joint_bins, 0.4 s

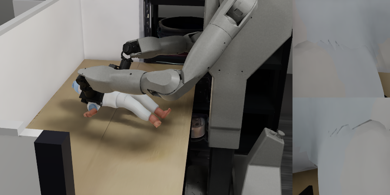R joints -18 -29 35 93 8 -55 46, 578 -84 120, 28 39 -88, 84 -54 2, 55. L joints 37 30 -44 -67 -14 7 77, 642 147 119, -7 -49 -87, -99 15 -1, 53. Torso joints -240. Base. Camera 135 1895 1010, 13 -89 -43, -99 -14 0

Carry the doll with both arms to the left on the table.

124 169 119 119 200 128 181 46 113 160 147 105 146 135 133 37 128 128 128 128
